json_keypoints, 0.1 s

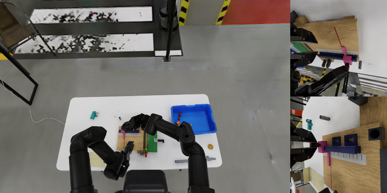R 490 162 95, -1 70 -71, -100 3 4, 13. L 376 97 79, 79 -27 -56, 59 4 81, 22. Camera 55 -30 1339, 49 2 -87, 1 -100 -2
{"right": {"points": [491.2, 77.4, 180.1, 506.9, 161.1, 93.9, 473.7, 162.2, 95.4]}, "left": {"points": [282.0, 129.0, 146.0, 388.4, 97.4, 96.0, 364.0, 95.7, 62.4]}}

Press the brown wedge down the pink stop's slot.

{"right": {"points": [491.9, 75.6, 180.2, 501.2, 159.4, 94.1, 481.3, 160.1, 95.0]}, "left": {"points": [281.8, 129.0, 146.1, 388.4, 97.4, 96.3, 363.5, 95.6, 62.0]}}
